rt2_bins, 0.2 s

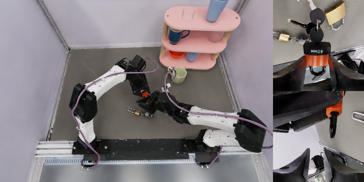R 197 20 178, 59 68 -44, -30 -32 -90, 27. L 269 -6 148, 6 -38 -92, 21 -90 39, 42. Camera -171 15 975, 48 3 -88, -1 -100 -4

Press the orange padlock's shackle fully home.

0 125 125 131 128 129 128 176 127 127 128 128 128 125 255
